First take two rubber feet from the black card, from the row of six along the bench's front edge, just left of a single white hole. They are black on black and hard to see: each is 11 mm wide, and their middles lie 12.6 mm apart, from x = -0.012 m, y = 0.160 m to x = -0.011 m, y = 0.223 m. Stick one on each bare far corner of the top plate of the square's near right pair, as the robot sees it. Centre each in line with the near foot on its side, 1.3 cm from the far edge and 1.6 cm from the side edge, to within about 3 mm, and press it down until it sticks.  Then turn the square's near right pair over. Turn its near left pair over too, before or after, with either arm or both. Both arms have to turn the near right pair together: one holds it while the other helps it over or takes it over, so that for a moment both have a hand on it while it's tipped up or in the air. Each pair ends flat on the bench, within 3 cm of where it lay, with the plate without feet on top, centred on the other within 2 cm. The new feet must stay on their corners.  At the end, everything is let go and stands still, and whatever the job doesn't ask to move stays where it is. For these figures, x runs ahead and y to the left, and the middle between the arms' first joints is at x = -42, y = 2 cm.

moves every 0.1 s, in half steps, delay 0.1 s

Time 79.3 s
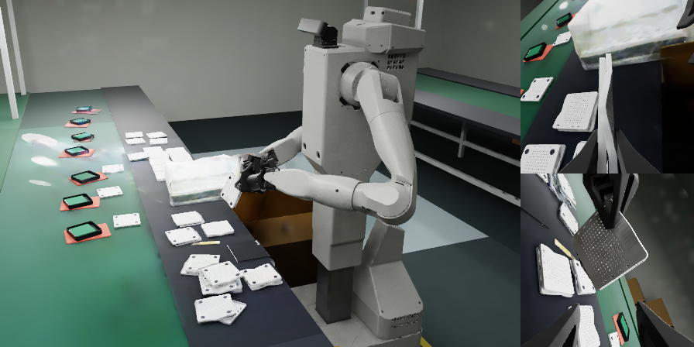C520 R488683738461501408462409515044e589660858 L480678705436537568577521561013e607659610

L510506512545476453490e531544550
L508502507556468440490
L504498508544474454490
L513506517550476450490e534554576
L509504512563466433490
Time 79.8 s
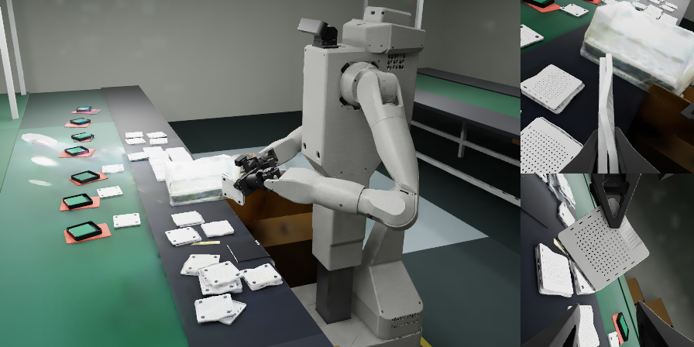C520 R488683738461500408462409516044e589660858 L481678705437538568561471574013e612668621

L503500510575456423490e541578634
L510504519582456415490e536574647
L512504519589454409490e530564645
L510500514596450401490e523554634
R492500480 L511500510593452404490e518542615
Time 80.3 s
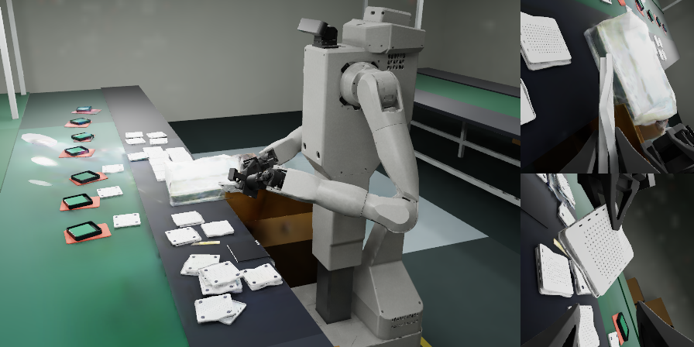C520 R488683738461500408462409516044e589660858 L480679705436538566512419558013e618680642

R483500460 L512500513592454406490e514534603
R475496451 L514502514571468428490e511524574
R473496456 L517504517550482450490e510514548
R484498475 L514502514527492474490e506506524
R489500479 L503498503507498494490
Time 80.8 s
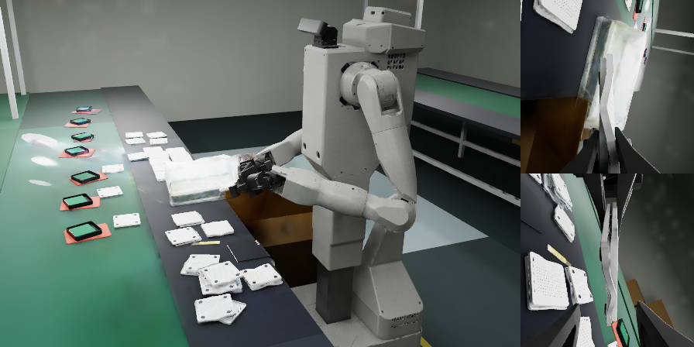C520 R484682729461500408462409516044e585666853 L481678707438537569464408517013e620685654

R489502477
R490506475
R490498486
R493500489
R496504488
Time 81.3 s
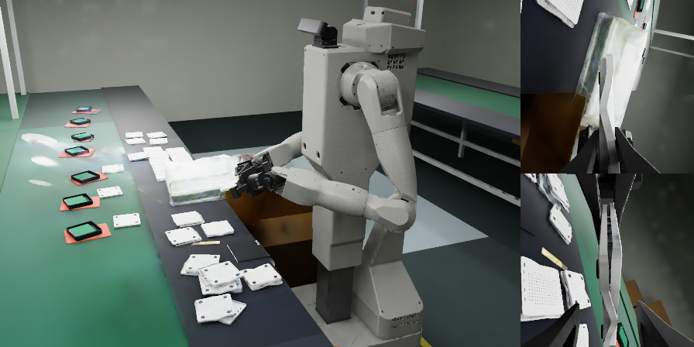C520 R482682724461499408462409517044e582670848 L482679707438537569462409515013e620685655

R495506485 Le499496485
R493500485 Le499496485
R492500486
R495502490
R498504495
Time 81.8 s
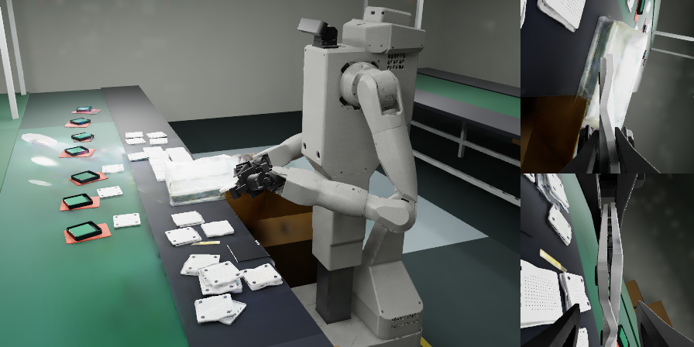C520 R481682721461499408462409517044e581671846 L481679706438538568463409516013e620685653

R499504497
hold
hold
hold
hold
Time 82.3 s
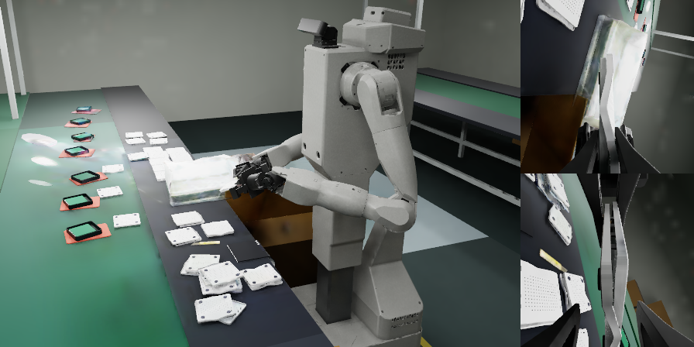C520 R481682720461500408462409516044e581672845 L481679706438537569463409516013e620685653

hold
R500500500500500500462
R500500500500500500462
R500500500500500500477
hold
hold
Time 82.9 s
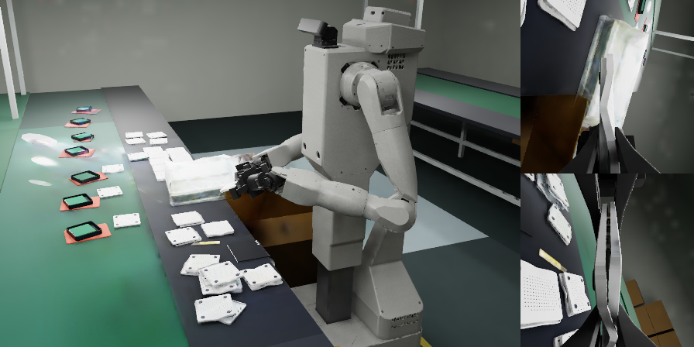C520 R480682720461500408462409516010e581672845 L481679706438538569462409516012e620685653

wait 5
L500500500502500501534
L499500502502500501534
L502502501499500497525
R499494502 L503506499496500499506
R499494502
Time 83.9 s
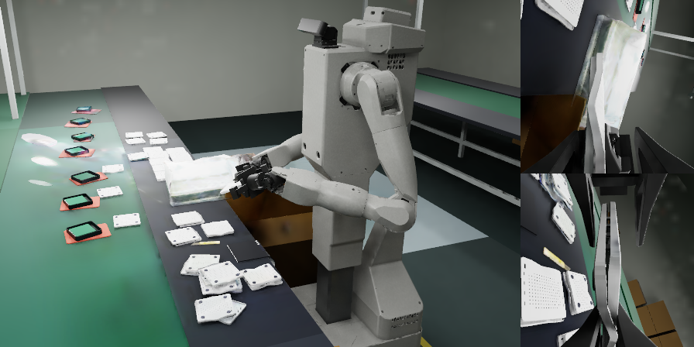C520 R480683720461501408462409515010e580672845 L481678706437537569462409515044e620685653

hold
hold
L518492479
L538480461
L549478448
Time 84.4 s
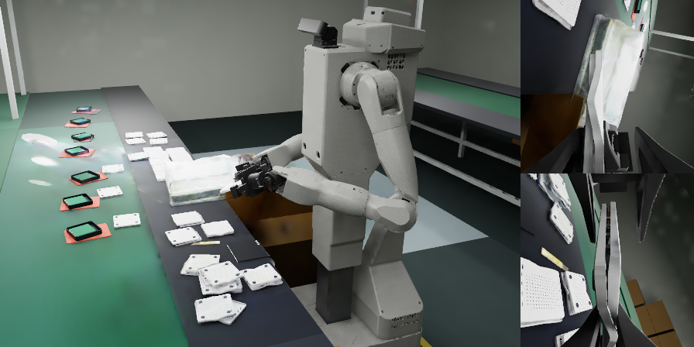C520 R480683720461501408462409516010e581672845 L483676705437536569464408514044e621684652

L550486450
R492514505508514501490 L547490453492504504500
R485528512515526501490 L544492454488508510500
R489534513516532502490 L541496453484508513500e545458442
R491534514516532502490 L538500454484508515500e545454440
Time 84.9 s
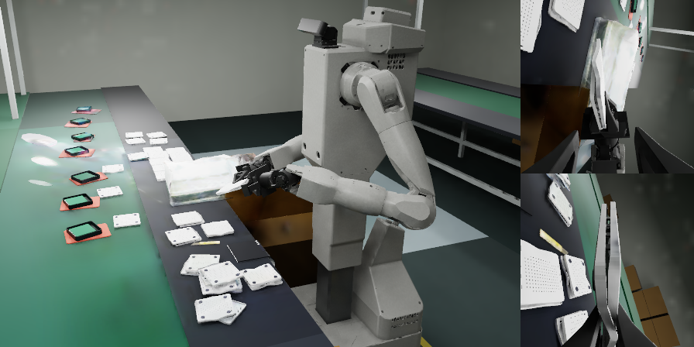C520 R478686722450506414465407513010e584673843 L493671692437536569470407520044e633677642

R489532513515532501490 L539502452482510515500
R487530512515532501490 L539502450483510513500
R487532512516534502490 L525502473491506507500
R489532513516532502490 L513506494e511464453
R490534511515532499490 L505504504e501466449
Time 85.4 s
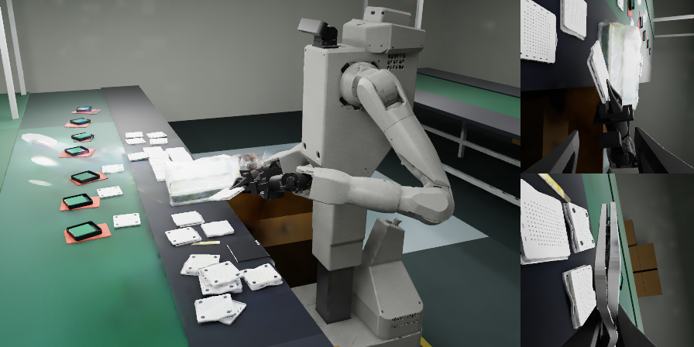C520 R473694727425516436472404508010e595675833 L501671683437535569482407531044e641668631

R486536514517532500490 L502502494
R486536514517532500490 L497498490
R487534512516532502490 L498496499
R485534512516534502490 Le496480471
R484534509516532502490 Le496474464
